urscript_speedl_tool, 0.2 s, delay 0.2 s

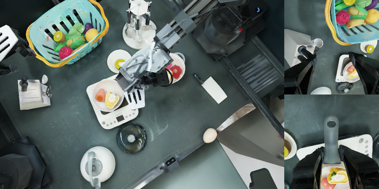R -34 649 123, -1 100 -1, 22 0 -97, 25. L -333 497 179, 8 97 22, 81 -19 55, 60. Camera 716, 1 99 17, 100 -1 0

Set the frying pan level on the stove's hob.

speedl(in_tool([0.000, 0.003, 0.000, 0.00, 0.00, 0.00]), a=5) # right
rq_move(216) # right
speedl(in_tool([0.000, 0.000, 0.000, 0.00, 0.00, 0.00]), a=5) # left
rq_move(1) # left
